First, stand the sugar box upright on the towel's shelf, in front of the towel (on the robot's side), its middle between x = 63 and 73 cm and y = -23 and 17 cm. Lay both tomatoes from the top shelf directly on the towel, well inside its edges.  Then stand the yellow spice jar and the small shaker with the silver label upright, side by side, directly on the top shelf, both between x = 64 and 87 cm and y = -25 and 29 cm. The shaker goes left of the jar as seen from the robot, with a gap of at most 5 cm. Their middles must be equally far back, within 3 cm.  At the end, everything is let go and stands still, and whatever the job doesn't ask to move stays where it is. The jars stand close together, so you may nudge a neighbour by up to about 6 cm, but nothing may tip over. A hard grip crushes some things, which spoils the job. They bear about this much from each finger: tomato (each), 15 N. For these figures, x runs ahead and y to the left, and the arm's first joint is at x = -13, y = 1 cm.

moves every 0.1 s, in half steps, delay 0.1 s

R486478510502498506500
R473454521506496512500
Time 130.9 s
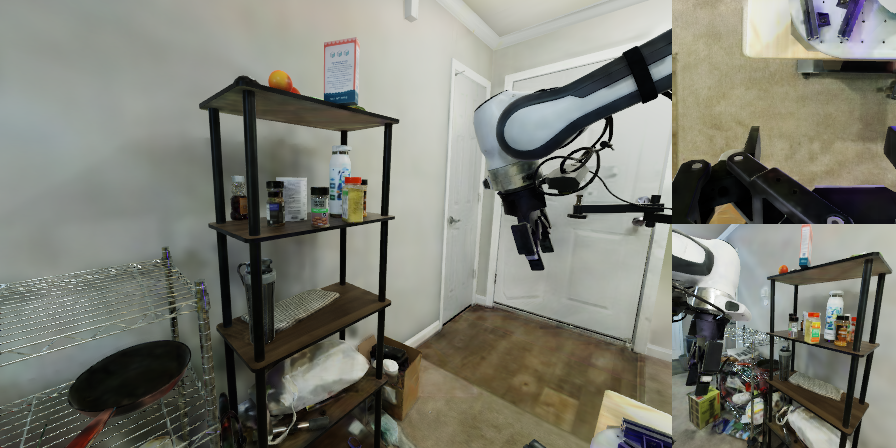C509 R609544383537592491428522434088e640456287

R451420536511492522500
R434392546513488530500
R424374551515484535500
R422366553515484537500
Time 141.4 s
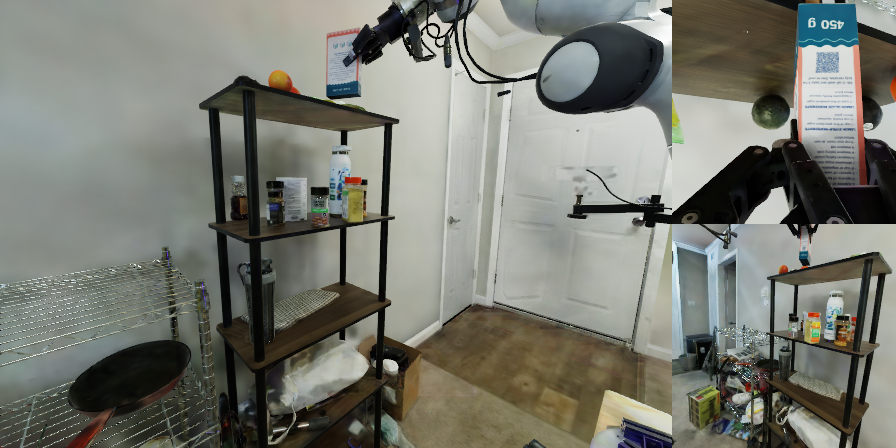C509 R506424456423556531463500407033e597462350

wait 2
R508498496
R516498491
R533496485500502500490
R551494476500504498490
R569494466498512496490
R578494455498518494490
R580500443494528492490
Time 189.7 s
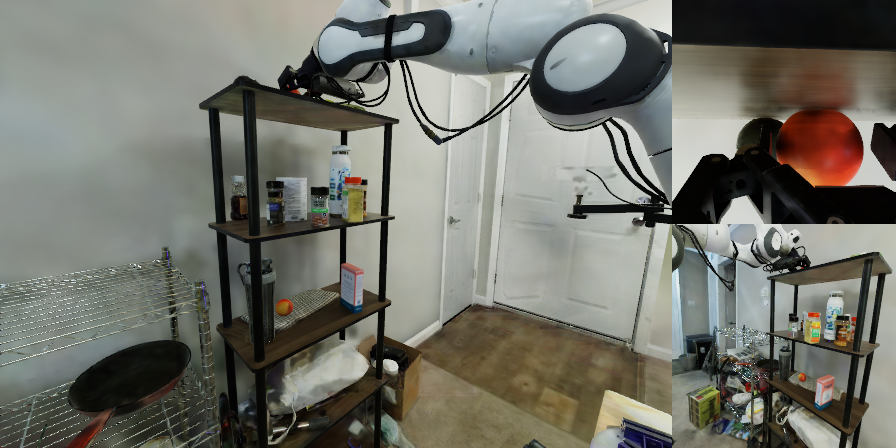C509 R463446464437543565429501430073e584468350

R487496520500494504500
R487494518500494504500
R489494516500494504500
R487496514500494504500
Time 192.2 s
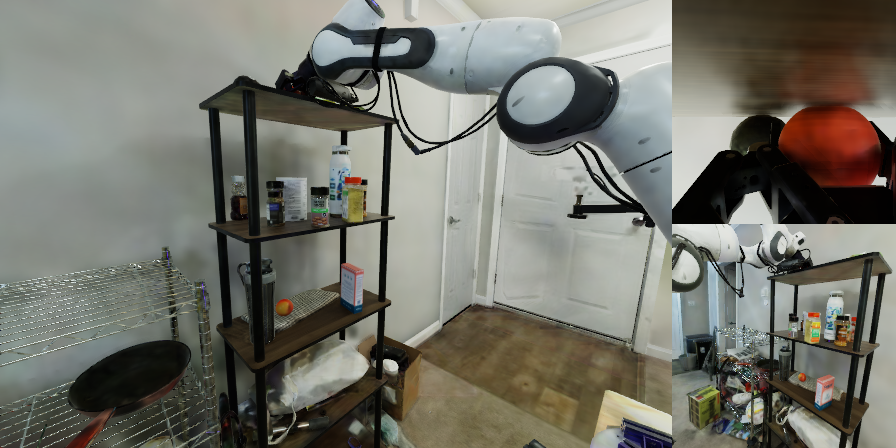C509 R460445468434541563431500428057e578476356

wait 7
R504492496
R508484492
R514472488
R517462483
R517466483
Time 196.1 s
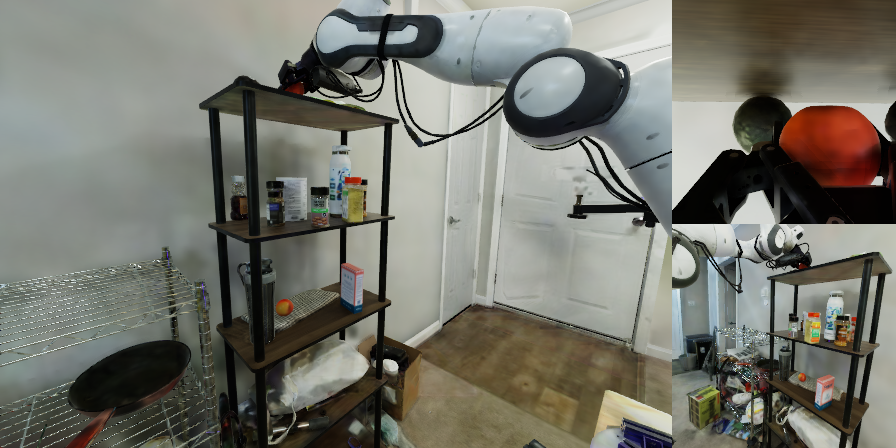C509 R462440466434541563431500428057e581472354

R552494448496500496500
R568492432494500492500
R577492419494500492500
R569498425494500492500
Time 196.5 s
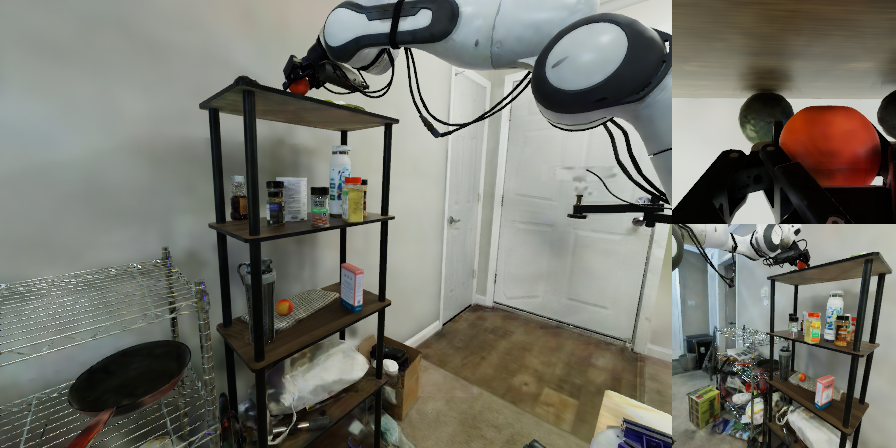C509 R469437460434541563431499428057e588465347

R571502423494500492500
R573506423494500492500
R575506421494498492500
R560506438496498492500
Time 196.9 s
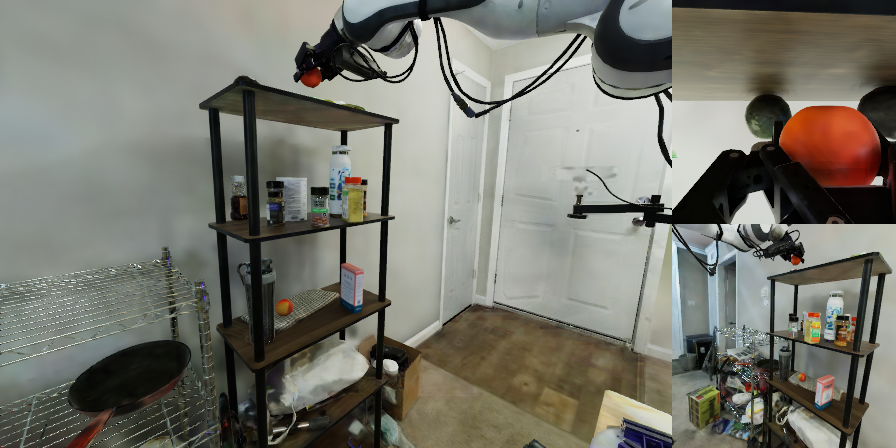C509 R478436451435545562431499428057e597457337

R562506436496498492500
R566506434496500492500
R571506427494500492500
R562506436496500492500
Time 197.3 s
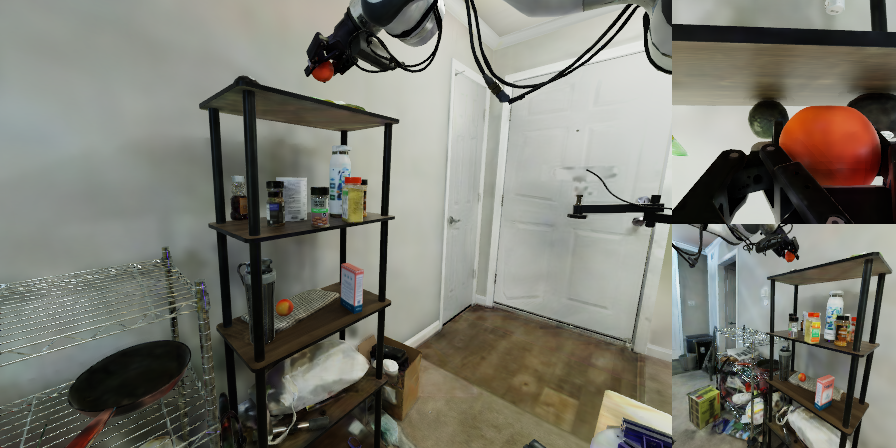C509 R486435443436547561431499428057e605452328

R566524438494500490500
R568542440492500488500
R572556441490500488500
R556544456492500490500
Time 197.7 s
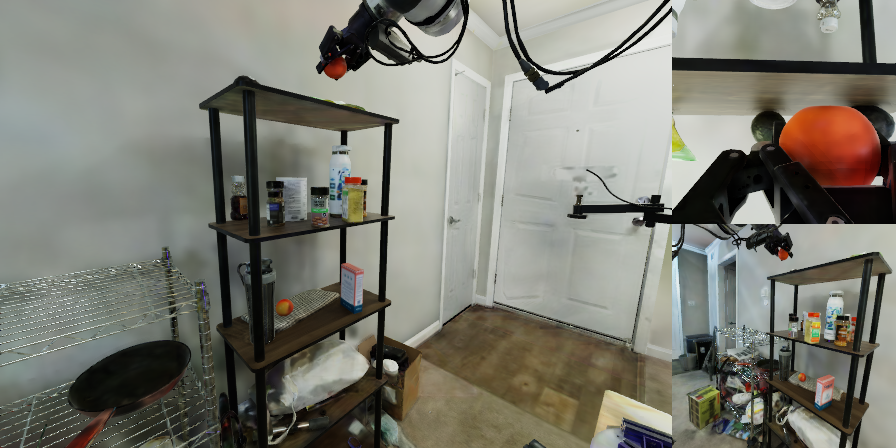C509 R494438435437550560431499428057e613450319

R545558468494502490500
R535572479494502490500
R530590487492502490500
R522572495496502494500
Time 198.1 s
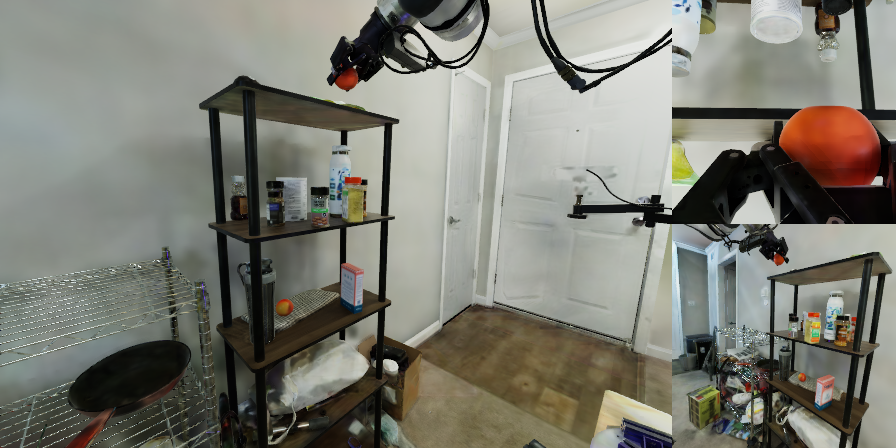C509 R500448431440556558430499429057e618449314

R516570499496502496500
R514570502498500496500
R512578504496500496500
R510562504
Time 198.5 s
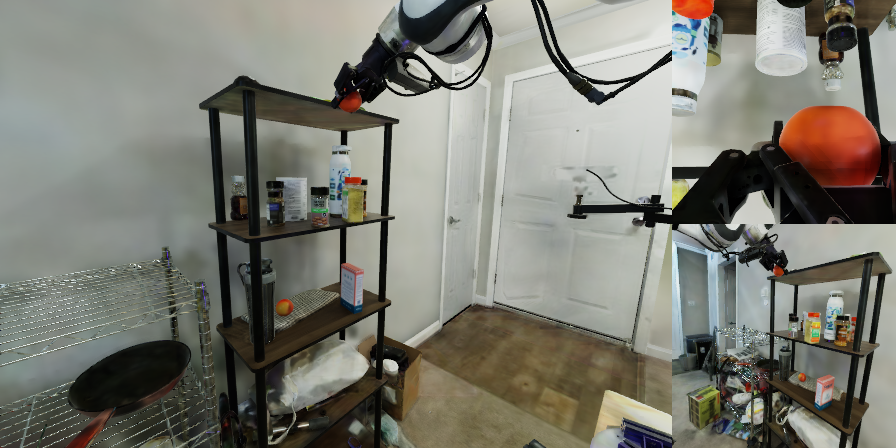C509 R502461431442559557429499429057e619449312

R510564504498500496500
R508566502498500496500
R508574502498502494500
R506558502
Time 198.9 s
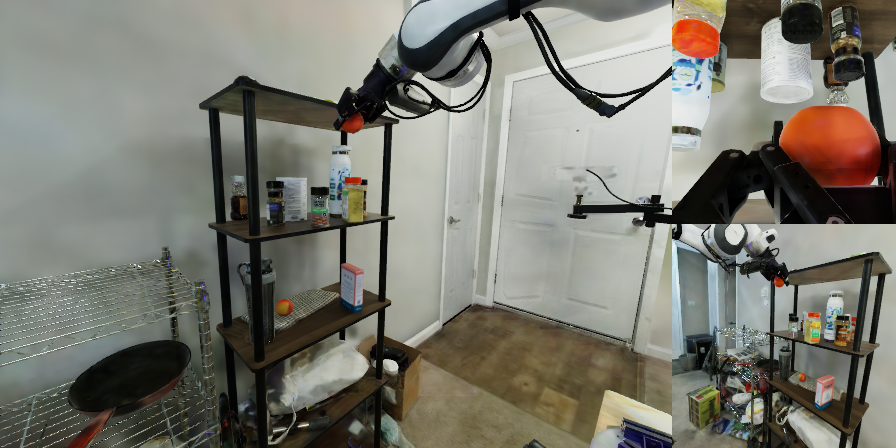C509 R504474432444562556429499430057e619449312

R506560504498502496500
R508564506498502496500
R508574508496502494500
R504558508
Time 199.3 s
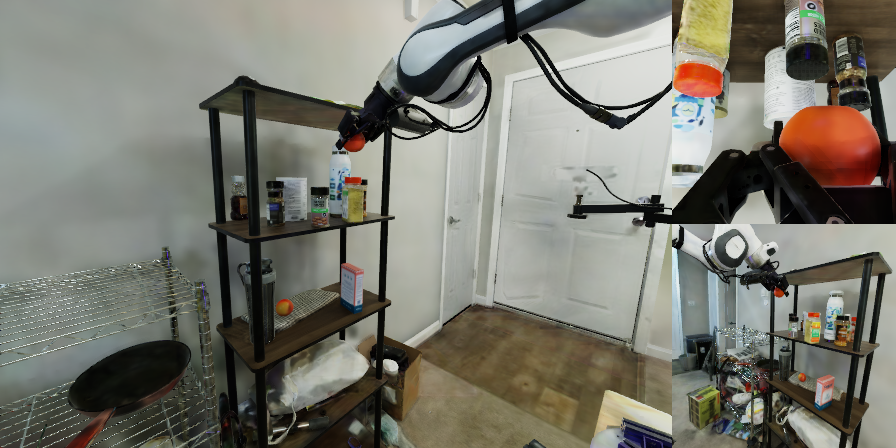C509 R506486432446565554428499431057e619449312

R502560510498500496500
R498566514498500496500
R499576516498500496500
R495562514
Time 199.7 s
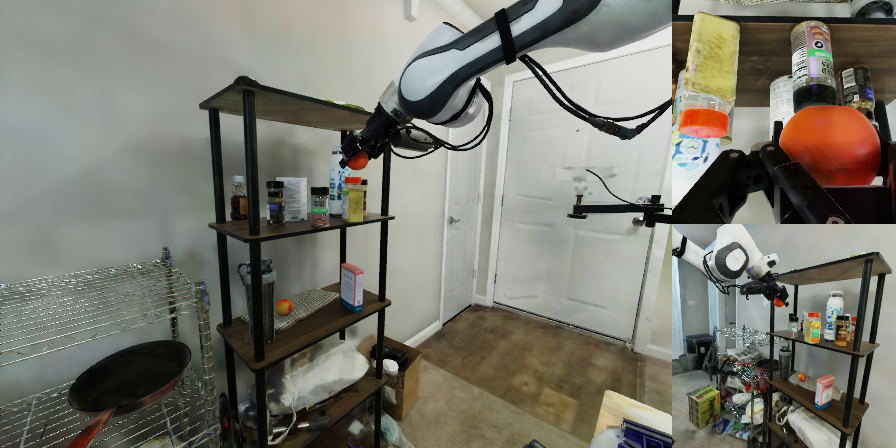C509 R508497433449567553427499431057e619449313

R495564514498500496500
R495568514498500496500
R495576516496500494500
R493560516
